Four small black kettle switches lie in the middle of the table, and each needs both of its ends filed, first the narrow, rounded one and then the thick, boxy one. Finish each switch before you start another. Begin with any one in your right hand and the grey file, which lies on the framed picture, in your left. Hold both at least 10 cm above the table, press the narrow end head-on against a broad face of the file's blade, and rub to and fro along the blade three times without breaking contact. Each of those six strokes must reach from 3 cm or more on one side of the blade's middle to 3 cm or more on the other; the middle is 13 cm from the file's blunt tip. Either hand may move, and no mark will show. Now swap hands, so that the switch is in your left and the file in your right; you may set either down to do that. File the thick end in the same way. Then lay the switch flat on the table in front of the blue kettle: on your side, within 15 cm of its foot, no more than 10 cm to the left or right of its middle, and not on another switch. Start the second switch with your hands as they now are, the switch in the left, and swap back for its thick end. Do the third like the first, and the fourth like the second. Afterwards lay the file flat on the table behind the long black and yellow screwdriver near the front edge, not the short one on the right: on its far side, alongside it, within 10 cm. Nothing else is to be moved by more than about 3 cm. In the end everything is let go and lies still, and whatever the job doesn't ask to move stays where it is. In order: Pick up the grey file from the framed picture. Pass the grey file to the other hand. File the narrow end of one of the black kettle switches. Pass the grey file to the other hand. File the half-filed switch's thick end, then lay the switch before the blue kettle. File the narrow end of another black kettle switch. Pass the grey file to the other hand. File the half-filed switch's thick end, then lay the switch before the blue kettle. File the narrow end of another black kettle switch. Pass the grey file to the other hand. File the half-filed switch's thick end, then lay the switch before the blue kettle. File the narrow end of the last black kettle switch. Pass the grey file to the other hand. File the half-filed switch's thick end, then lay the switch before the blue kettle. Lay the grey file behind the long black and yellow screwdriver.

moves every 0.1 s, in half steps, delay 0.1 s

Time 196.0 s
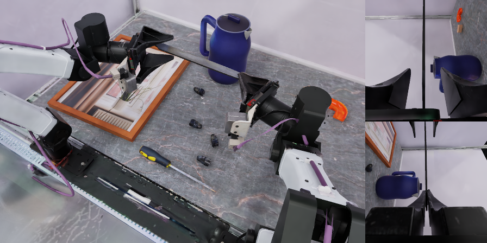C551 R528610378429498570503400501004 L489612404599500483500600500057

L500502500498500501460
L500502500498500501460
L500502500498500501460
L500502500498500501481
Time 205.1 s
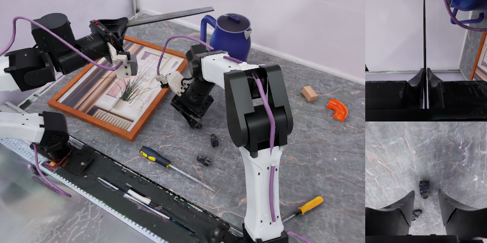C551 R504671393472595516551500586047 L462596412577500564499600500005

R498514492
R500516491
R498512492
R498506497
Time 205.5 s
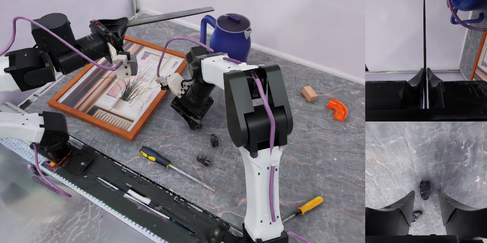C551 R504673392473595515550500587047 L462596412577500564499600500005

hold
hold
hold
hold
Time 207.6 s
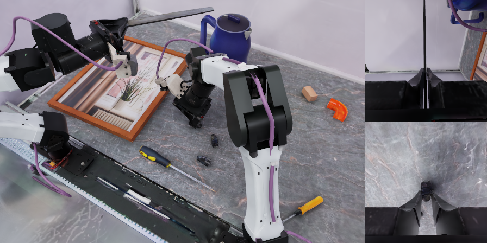C551 R504673392472595515548501588019 L462596412577501564499600500005

hold
R499480503505500502490
R498458508513500502490
R500430512522504506490
R502400515533506509490
R502394515535508510490
R506398510541516512490
R513416507543524515490
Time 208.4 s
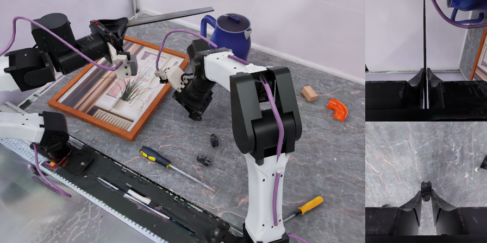C551 R503662394469592525549493587019 L462596412577501564499600500005

R522432502544530517490
R527428508549536519490
R529416523556538522490
R529412527558540523490
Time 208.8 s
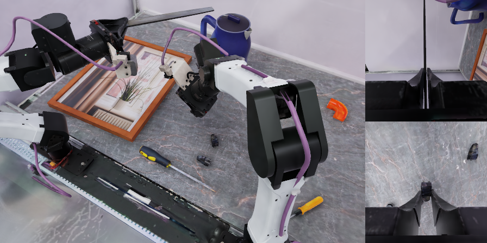C551 R505655391466584542558484580019 L462596412577501564499600500005

R530410529558540527490 L514500483
R532412528558540527490 L528500468500502500495
R531418526554536527490 L547498449500504500495
R528422526550532525490 L556498444501502497495
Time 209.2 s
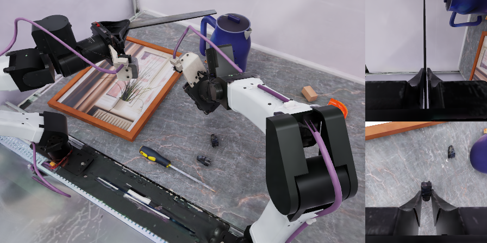C551 R508647391465569563571475566019 L465596408579501561498600500005

R525424525548530524490 L554492445502498495495
R522438522537524518490 L529486470502492492495
R524440519536524519490 L526482472501490490495
R525438516537524521490 L530482467501490490495
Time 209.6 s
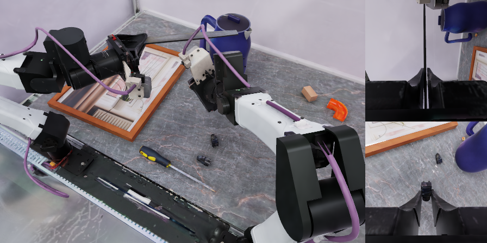C551 R510640392466556576579473556019 L475598397583503555495600501005

R529436511540526523490 L545486452500492491495
R524442510533522518490 L538494461499498494495
R527428512540524523490 L532514466499496494495
R532418512546526529490 L526528472499496494495
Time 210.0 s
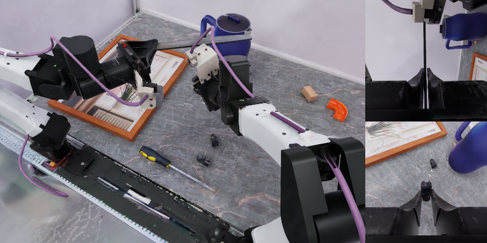C551 R511637392467545583584474548019 L482597390584502555497600501005

R537410509553528534490 L523536476
R538400506558528539490 L517540481
R534392508562526541490 L501534497
R536388507564526542490 L495532503
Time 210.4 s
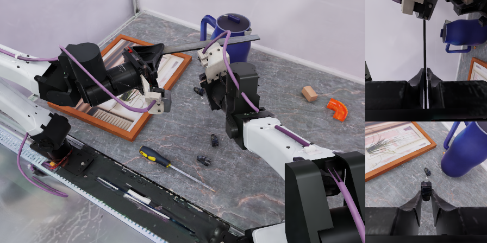C551 R514631393470528591590478537019 L486597386584499555501600501005

R534388504563524543490 L497534502
R532394500559522540490 L498536501502498508495
R531400499554518536490 L500538500502498508495
R528410496547516531490 L500534500502500508495
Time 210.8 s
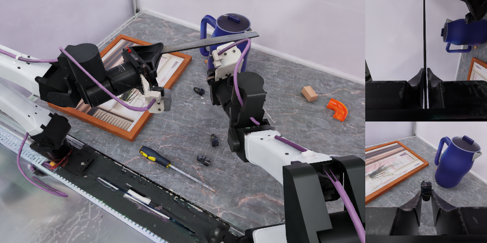C551 R516622394474504596595486527019 L485598387583498556503600500005

R527428494539514529490 L502520499
R524444494532514525490 L502508499
R523458492529512523490
R523462492526512522490
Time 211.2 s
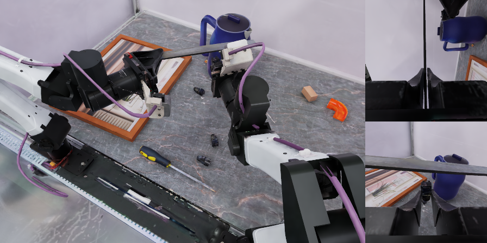C551 R517614395477486596597492522019 L485601387583500556500600501005

R520464491525510520490
R519464489522510520490
R519470489518510515490
R518478488514510513490
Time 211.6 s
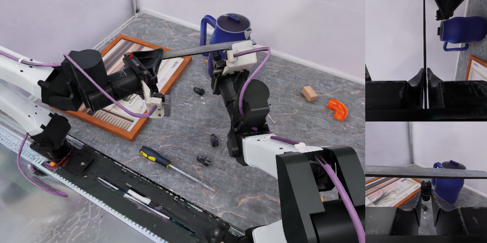C551 R517610395479478595598496521019 L485601387583500556500600501005

R518486488510510510490
R517490489508508510490
R517494489507508508490
R517496489507508508490
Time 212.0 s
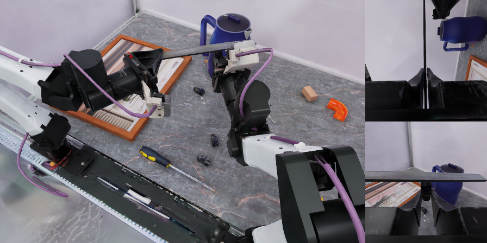C551 R518609395480475595598497520019 L485601387583500556500600501005

R513494490507506508490
R510490494506504506490
R505488497505502504490
R503492496
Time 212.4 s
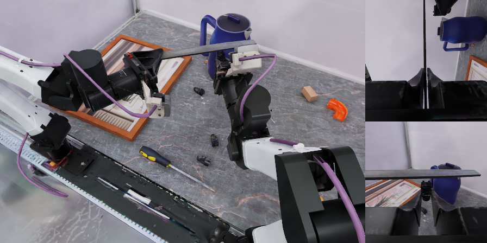C551 R519609394484473595599500517019 L485601387583500556500600501005

hold
hold
hold
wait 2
R500492500
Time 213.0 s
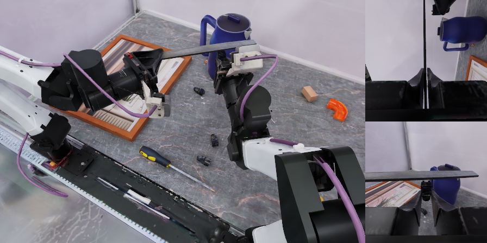C551 R520608394484472595599501517019 L485601387583500556500600501005

R500486500
R499476503
R498468505
R499468507
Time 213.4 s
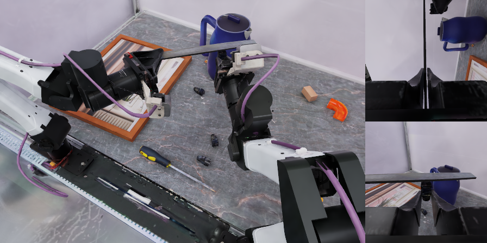C551 R520607393484472595599501517019 L485601387583500556500600501005

R499470510
R499478510
R499484510
R499482510
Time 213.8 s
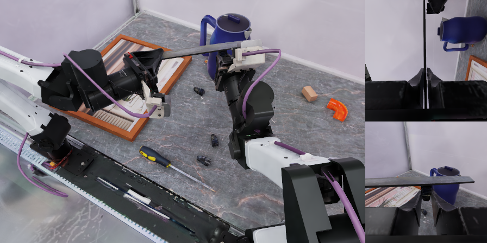C551 R520605393484473595599501517019 L485601387583500556500600501005

R499478510
R498476508
R499480507
R500490504
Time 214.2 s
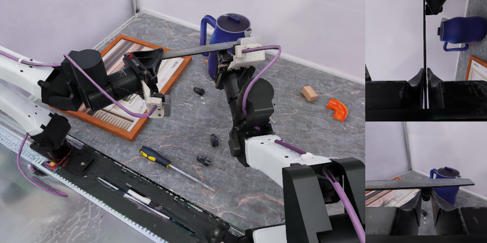C551 R520604394484473595599501517019 L485601387583499556500600501005

R501492502
R501494502
R500494500
R500494500
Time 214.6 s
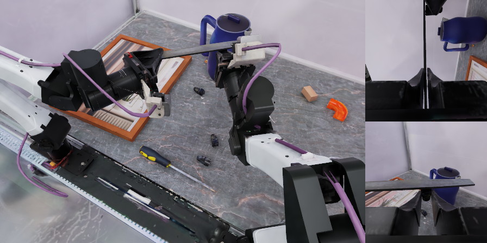C551 R520604394484473595599501516019 L485601387583499556500600501005

R500494500
R500494500
R500494500
R500494500
R500494500
R500494500
R500494500
R500494500
R500494500
R500494500
R500494500
R500494500
R500494500
R500496500
R502496499503502494490
R501498497503504489490
R477498492506498485490
R454498487505492484490
R428498481505484488490
R402500472504474491490
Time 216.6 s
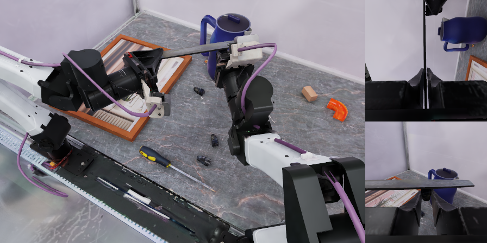C551 R519603394484473595599496516019 L485601387583499556501600501005

R409500473503474494490
R407502469503472496490 L502504499
R403502465501468497490 L502504499
R406502463501468497490 L502504499
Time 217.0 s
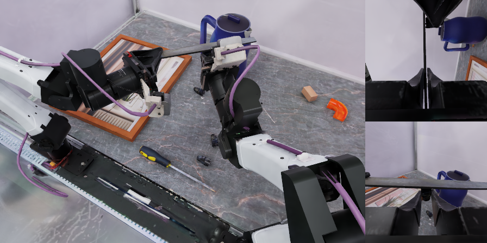C551 R508603391476473593597494523019 L485601387583499556501600501005

R405502461498466505490 L502504499
R409500459496464514490 L502504499
R431498467494468522490
R458498478492474527490
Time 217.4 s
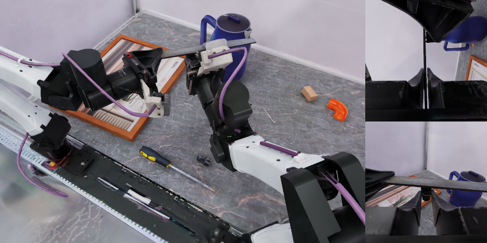C551 R499604388468474591595497532019 L485601387583499556500600501005

R503496494494490522490
R533496507497500515490
R536496507500502509490
R561494514501512506490
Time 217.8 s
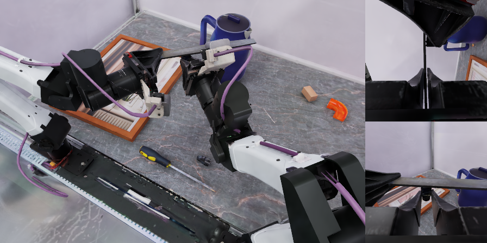C551 R498604388466474590593506537019 L485601387583500556500600501005

R580494520501522506490
R579494518501522506490
R587492516503526505490
R591492516503528505490
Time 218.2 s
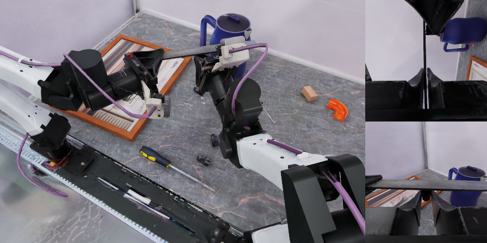C551 R507604391471474592595506531019 L485601386583500555499600502005

R583492513503528505490
R586492512505530497490
R587492509505532488490 L497500502
R566494504507528480490 L497500502
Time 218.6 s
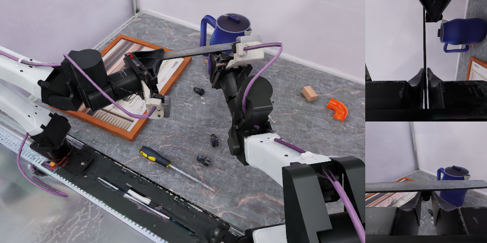C551 R517604394480474594597506522019 L486601386584500555499600502005

R539494501508522473490 L497500502
R486494492506508478490 L495500503
R451496486505496484490 L495500503
R449496487504494491490 L496500505
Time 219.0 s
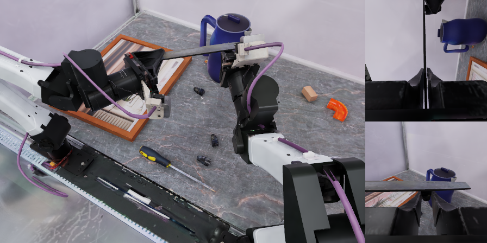C551 R522604395485473595599496515019 L486601386584500555500600502005

R427496479503482494490 L497500504
R412496473504476495490
R415496474503476496490
R404496466503472496490
